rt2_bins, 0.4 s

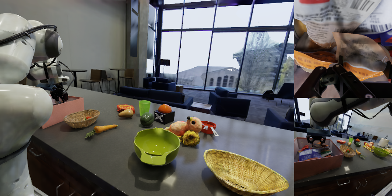R 546 542 65, 18 2 -98, -9 100 1, 64. Camera -127 -444 382, 89 39 -23, 41 -91 4

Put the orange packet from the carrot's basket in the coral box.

0 128 128 119 128 128 128 72
